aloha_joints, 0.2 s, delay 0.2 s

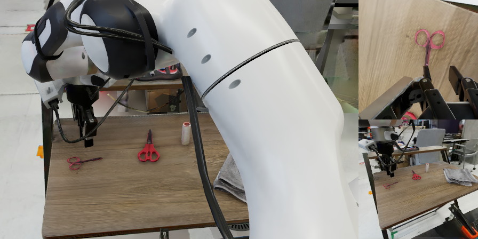R joints 35 53 -12 -78 12 128 89, 652 320 61, -3 -1 -100, 93 36 -3, 32. Camera -254 204 704, 83 -10 -54, -9 -99 5
[0.610, 0.931, -0.209, -1.359, 0.207, 2.241, 1.554, 0.37]

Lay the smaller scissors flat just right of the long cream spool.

[0.648, 0.885, -0.230, -1.467, 0.226, 2.319, 1.655, 0.36]
